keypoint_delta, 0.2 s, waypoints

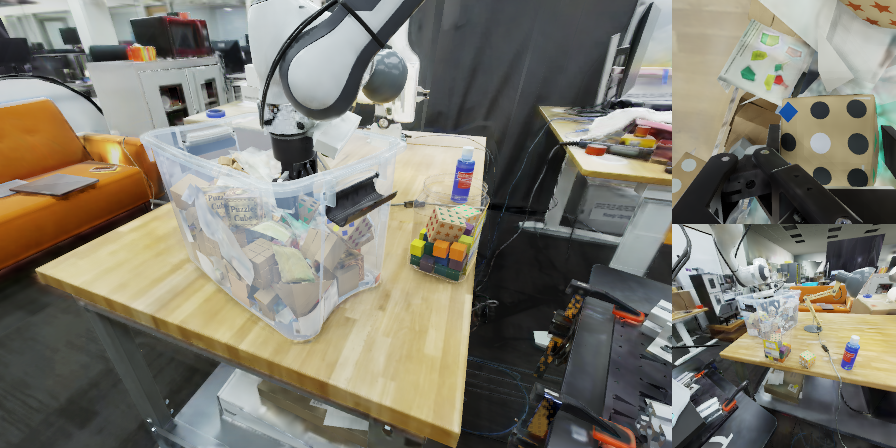R -73 288 578, 2 99 14, -33 14 -93, 70. Camera 433, -1 49 87, 100 2 0

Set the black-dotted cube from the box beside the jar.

R506467501489506461514494537
